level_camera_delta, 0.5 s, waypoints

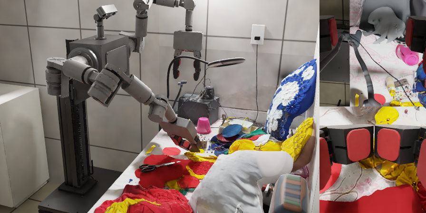R 166 859 1696, 36 79 50, 80 0 -59, 2. L 168 601 2187, -2 100 -3, 95 1 -31, 106. Camera 890, 0 34 94, 100 0 0

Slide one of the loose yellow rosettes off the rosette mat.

R500508498500501499498
